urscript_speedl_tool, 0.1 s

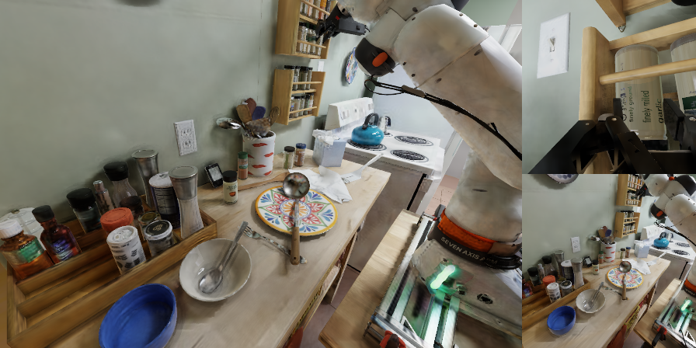R 282 -154 1162, -32 57 76, -93 -2 -37, 43. Camera 407, 2 46 89, 100 -4 0

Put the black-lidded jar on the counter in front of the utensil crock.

speedl(in_tool([0.010, -0.008, -0.013, -0.20, -0.62, 0.25]), a=5)
rq_move(245)
